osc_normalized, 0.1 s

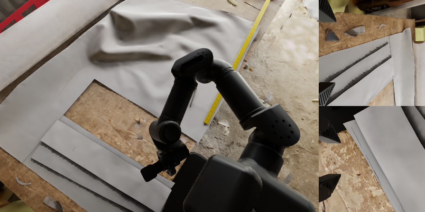R 225 -49 78, 5 7 -100, 90 -43 1, 63. L 370 335 127, 78 -23 -59, -26 -97 3, 108. Camera 190 51 1034, 21 -31 -93, -84 -55 0

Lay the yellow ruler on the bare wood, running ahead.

[0.240, -0.206, -0.032, -0.025, -0.013, -0.271, -0.18, 0.000, 0.000, 0.000, 0.000, 0.000, 0.000, -1.00]
